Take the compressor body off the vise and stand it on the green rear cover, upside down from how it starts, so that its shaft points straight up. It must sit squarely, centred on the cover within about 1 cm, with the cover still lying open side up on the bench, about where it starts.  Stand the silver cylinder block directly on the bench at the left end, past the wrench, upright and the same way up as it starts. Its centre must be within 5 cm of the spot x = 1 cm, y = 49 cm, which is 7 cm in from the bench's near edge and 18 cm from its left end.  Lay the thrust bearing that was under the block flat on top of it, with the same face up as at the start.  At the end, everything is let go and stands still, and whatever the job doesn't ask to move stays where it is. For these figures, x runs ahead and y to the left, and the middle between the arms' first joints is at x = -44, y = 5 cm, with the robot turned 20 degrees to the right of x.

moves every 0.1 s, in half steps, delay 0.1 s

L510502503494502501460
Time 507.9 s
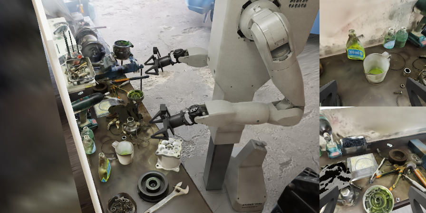C540 R482709584406533490490500599089e641702593 L494713460407537492490499600089e653701481

L517502508488506503460
L541510512473512506469
L559516517461516507490
L579522521449520508500
L588524524445522507500
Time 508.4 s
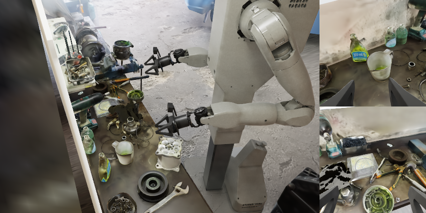C540 R482709584406533490490500599089e641702593 L504715462404527491498525597044e664694473

L592526524445522507500
L590526522445522509500
L590526526445524509500
L590530524445522507500
L590528524445522507500
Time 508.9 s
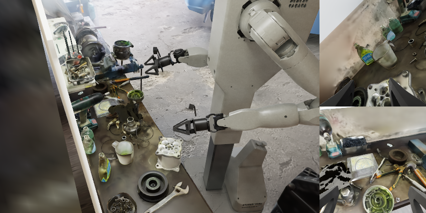C540 R482709584406533490490500599089e641702593 L523718467401515497508566575044e680680459

L590528526445522507500e535434425
L588528524445522507500e527436424
L584530521445520507500
L567530512451506506500
L551532508457492504500e508484495
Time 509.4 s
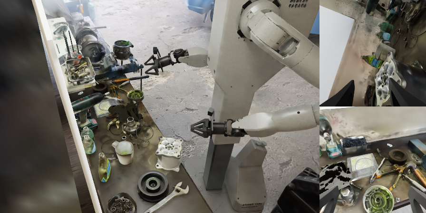C540 R482709584406533490490500599089e641702593 L544724473401507508510594532044e689666447

L528534506468474503500e501514530
L504534500472462504500
L485532493477456506500
L478528494479456506500
L474528494486468505500e467552553
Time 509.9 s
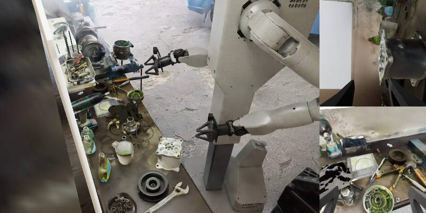C540 R482709584406533490490500599089e641702593 L549733472403503477502600504044e689671459

L470522493492478503500e464546521
L473512490494492503500
L477506484496496502500
L488502495
L496500498e493504485
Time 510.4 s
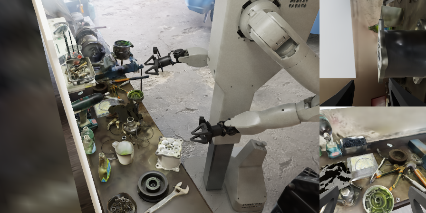C540 R482709584406533490490500599089e641702593 L543736471405499468499600500044e684678466

Le497500486
hold
hold
hold
L492506497500500500494
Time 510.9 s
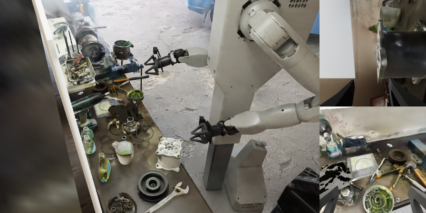C540 R482709584406533490490500599089e641702593 L544737472405500468500600500044e683679465

L486512495500500500494
L471522489
L457526486
L449520486e456536480
L447512483e456532476
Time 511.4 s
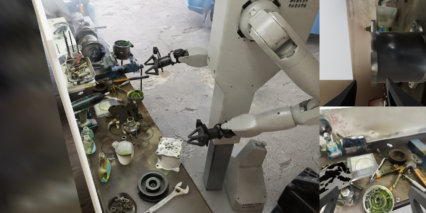C540 R482709584406533490490500599089e641702593 L537742469405500468500600500039e678683464

L455504484
L465502489
L478500494
L490502497
L496502498500500500462
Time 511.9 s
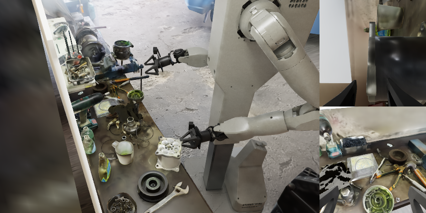C540 R482709584406533490490500599089e641702593 L530742467405499468499600500039e672688461

L498502498500500500462
L500502500500500500476e497500490
L500504502500500498489e497500490
L498504498500500498489
L498504500500500498489
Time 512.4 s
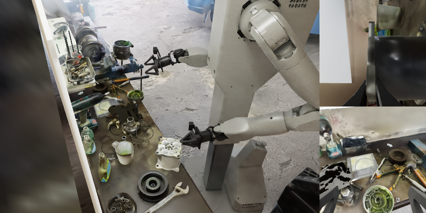C540 R482709584406533490490500599089e641702593 L530742467405499468499600500012e672688460

L500504502
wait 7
L500500502
L500496500
L500486500
L500478502
L500462502
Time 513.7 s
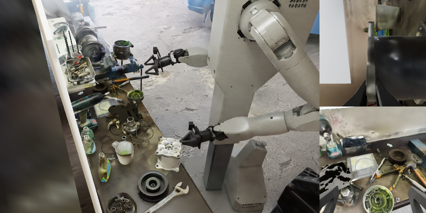C540 R482709584406533490490500599089e641702593 L529741467405501468501600501011e673687459

L500448502500500504490
L500430502497500510490
L496414504493500513490
L494406503490500517490
L488396503488502523490
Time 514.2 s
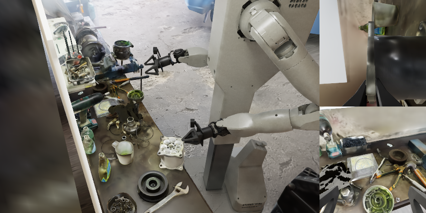C540 R482709584406533490490500599089e641702593 L532738466406511466510599504011e676683457

L484398505488504525490
L480400504488504527490
L480410504488504527490
L482420502488502527490
L482426502488502525490
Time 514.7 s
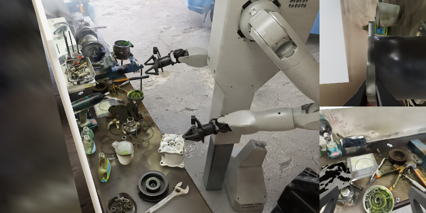C540 R482709584406533490490500599089e641702593 L533734467406510467509599505011e677682455

L482426502488502525490
L482426502488502525490
L482426502488502525490
L484434503490502523490
L488454501493502515490
L494480499495500508490
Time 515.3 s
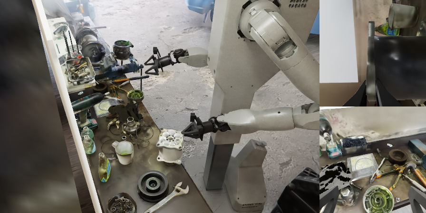C540 R482709584406533490490500599089e641702593 L530725467405499467499600499011e677682455

hold
L504502500
hold
L500496502
hold
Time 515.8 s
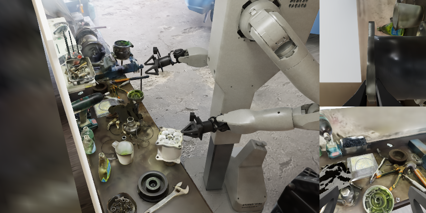C540 R482709584406533490490500599089e641702593 L530725467406498467499600499011e677682454

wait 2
L505498490500504500490
L510500479500506500490
L520500454500510500490
L528502434500514498490
L523500446498512498490
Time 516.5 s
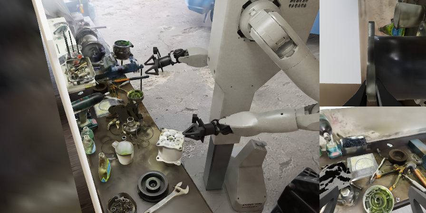C540 R482709584406533490490500599089e641702593 L532725462404498472498600500011e678679450

L523502448498512498490e506456426
L525500448502516500490e503450420
L530502436500518498490
L531504420498516498490
L533508417498514496490
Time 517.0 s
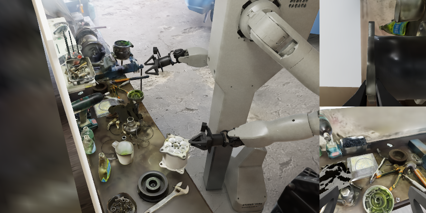C540 R482709584406533490490500599089e641702593 L538723448401497485497600499011e681667434

L535510425500516496490
L534510429502516496490
L533510422502514496490
L538508411502514496490e563560702
L553514392504516494490e547550673
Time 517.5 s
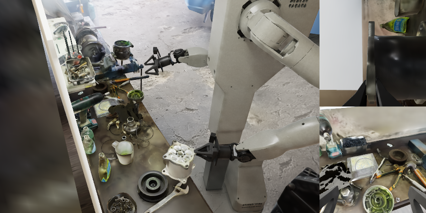C540 R482709584406533490490500599089e641702593 L543722436400494500494600498011e685661433

L563522371503516490490e531538629
L570522357505516490490e517526584
L568518359507512493490e505516541
L557512376508508497490
L536502407510504501490
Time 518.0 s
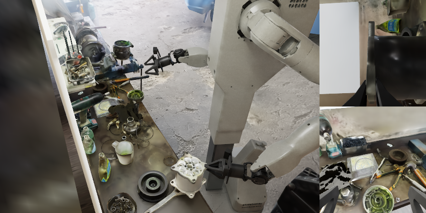C540 R482709584406533490490500599089e641702593 L556727413401501517500600495011e688667448

L523498424510504503490e481516488
L521498417510502505490e478530502
L518498411509492507490
L522506412509488507490
L523512416510492505490e475522490
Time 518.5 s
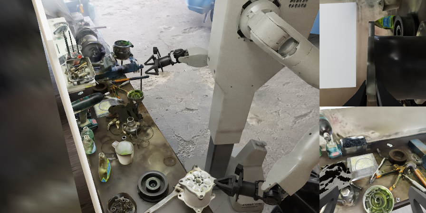C540 R482709584406533490490500599089e641702593 L561730402403502524501600496011e685670445

L514504425508492505490e476528502
L508502428507486509490
L510504435511486511490
L509512445509490509490
L504518452508490503490
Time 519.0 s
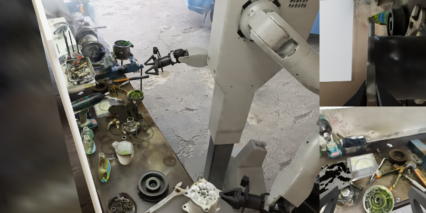C540 R482709584406533490490500599089e641702593 L565737392403502525501600497011e680675443

L499508460507490507490
L497502466507488509490
L499506468508488505490e486512499
L503512470506490503490
L506516472504490500490
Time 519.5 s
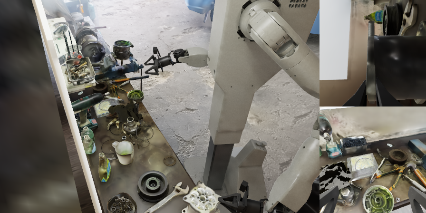C540 R482709584406533490490500599089e641702593 L564742390403500525500600499012e676677441

L508518475504490498490
L508518477502490496490
L510520477503490494490
L510520477503490494529
L512520477503490494529
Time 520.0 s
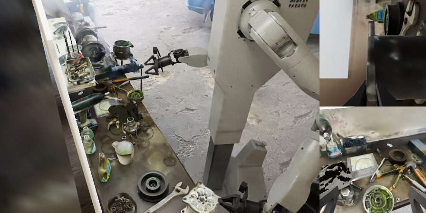C540 R482709584406533490490500599089e641702593 L563742390403498524498600499016e675678441

L514522479505492492524
L515530483505492488506
L517530483505492490500
L517534485503494488500
L513530489501496488500
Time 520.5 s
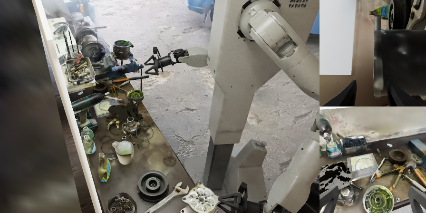C540 R482709584406533490490500599089e641702593 L563740387403496522496600500039e675678441

L521522492501496490500
L529512492501498494500
L539504493
L541500495
L533494495
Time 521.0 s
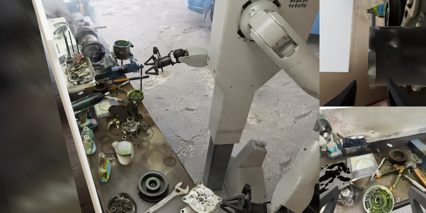C540 R482709584406533490490500599089e641702593 L569741385402499521499600500039e676677442

L528498504
L521504510
L521496508
L522486506
L516490501
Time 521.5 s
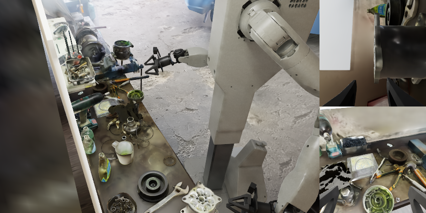C540 R482709584406533490490500599089e641702593 L573738385402499520499600500039e678677446

L510502503
L506508503
L506508503
L506508503
L504508502
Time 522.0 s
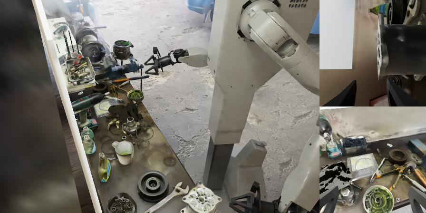C540 R482709584406533490490500599089e641702593 L575737385402500520500600500039e680676447

L502506500e503494494
Le503494492
hold
hold
hold
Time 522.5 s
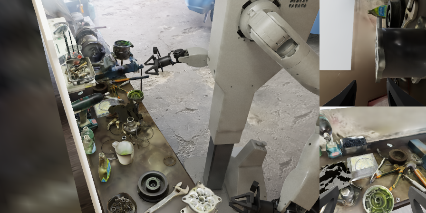C540 R482709584406533490490500599089e641702593 L575738387402500521500600501039e680676448

hold
L496498506501498494540
L491498513499498488540
L481488533500496480529
L476490550503492470510
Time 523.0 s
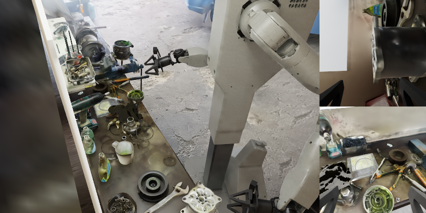C540 R482709584406533490490500599089e641702593 L572738387402511519511599499079e682675450

L468486572505490460500e541476564
L463486579504488454500e539474560
L452490588502488448500e529482557
L440490597503486442500e511502563
L424500610503484438500e486528565
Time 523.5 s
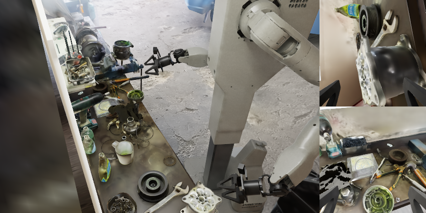C540 R482709584406533490490500599089e641702593 L565738401410543511544590502081e687674462

L411508625504484434500e462554569
L398514640506482430500e434578563
L385514645506482428500e407596552
L379514648504480426500e380610538
L374512654504480424500e353620524
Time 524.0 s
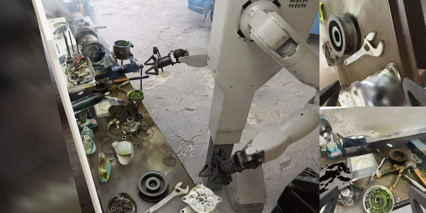C540 R482709584406533490490500599089e641702593 L551744420435576503576565509081e679683469

L379508644504482430500e343616511
L398498618505484444500e359594504
L407500606504484448500e356586500
L418494587502488458500e372570497
L412502593502488454500e350570497
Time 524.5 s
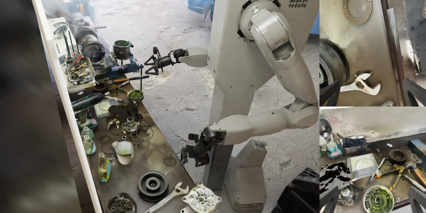C540 R482709584406533490490500599089e641702593 L535748441467594500593532518081e657698472

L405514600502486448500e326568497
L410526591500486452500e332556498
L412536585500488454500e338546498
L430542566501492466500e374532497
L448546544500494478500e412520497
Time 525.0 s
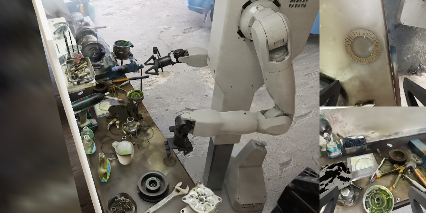C540 R482709584406533490490500599089e641702593 L523754457496600501597504525081e635707472

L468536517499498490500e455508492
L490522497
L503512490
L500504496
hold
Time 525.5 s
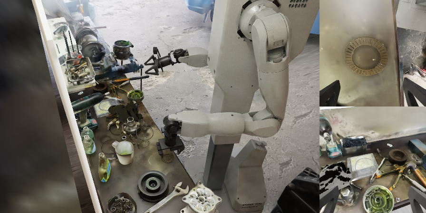C540 R482709584406533490490500599089e641702593 L518759460501600501597499525081e625709471

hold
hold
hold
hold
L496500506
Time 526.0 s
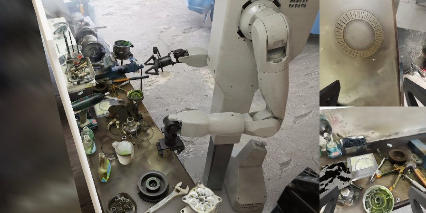C540 R482709584406533490490500599089e641702593 L518759460501600500597499525081e625709471

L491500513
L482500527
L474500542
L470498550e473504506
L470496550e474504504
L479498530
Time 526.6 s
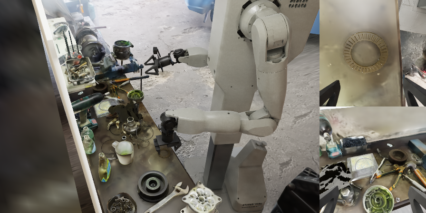C540 R482709584406533490490500599089e641702593 L513760470500600500597500525081e622710473

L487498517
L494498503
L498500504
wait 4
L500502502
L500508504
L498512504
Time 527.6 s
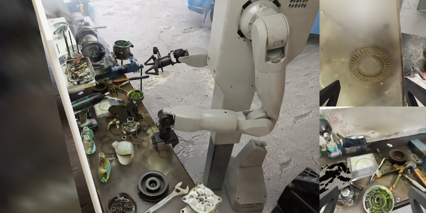C540 R482709584406533490490500599089e641702593 L512760471501600500597499525081e620710473

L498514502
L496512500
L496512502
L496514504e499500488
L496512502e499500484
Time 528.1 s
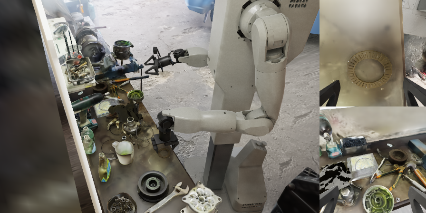C540 R482709584406533490490500599089e641702593 L512763471501600500597499526081e619710474

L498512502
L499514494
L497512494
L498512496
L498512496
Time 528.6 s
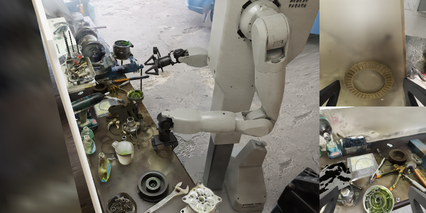C540 R482709584406533490490500599089e641702593 L511766472501600500597499525081e619710473

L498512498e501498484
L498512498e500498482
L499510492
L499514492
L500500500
